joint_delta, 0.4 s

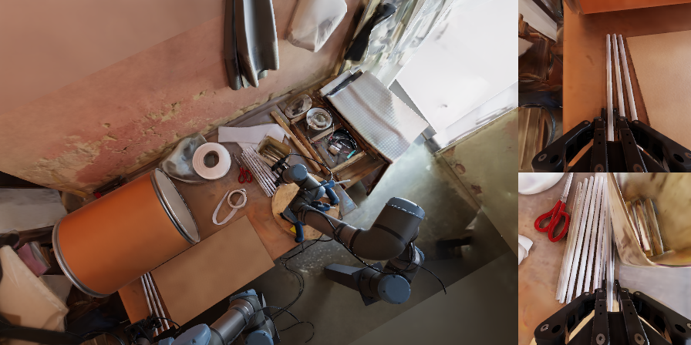R joints -59 -125 -98 -34 89 8, 664 -63 30, 24 10 -96, 39 -92 0, 19. L joints 2 -108 -127 -33 66 88, 227 773 21, 43 3 -90, 6 -100 0, 19. Camera 345 183 1400, 27 -10 -96, -34 -94 0

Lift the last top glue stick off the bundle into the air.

R500498500504500499498 L513587498391500553501
